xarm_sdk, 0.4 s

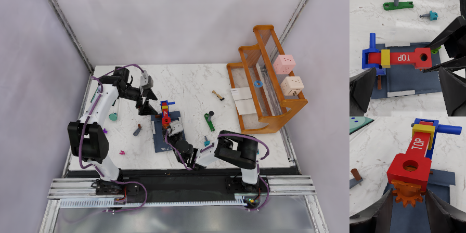R 261 68 110, 92 38 -3, 38 -92 0, 42. L 319 120 221, -1 -91 -41, -99 -6 15, 85. Camera -167 28 953, 50 0 -87, -1 -100 -1
right.set_servo_cartesian([260.5, 67.8, 109.8, -173.1, -88.4, 15.5])
right.set_gripper_position(418)
left.set_servo_cartesian([318.8, 120.0, 221.0, 160.3, -64.1, -68.7])
left.set_gripper_position(842)

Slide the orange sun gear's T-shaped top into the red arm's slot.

right.set_servo_cartesian([262.6, 60.5, 109.8, -173.2, -88.4, 14.0])
right.set_gripper_position(0)
left.set_servo_cartesian([318.7, 120.0, 221.0, 160.1, -64.1, -68.6])
left.set_gripper_position(848)
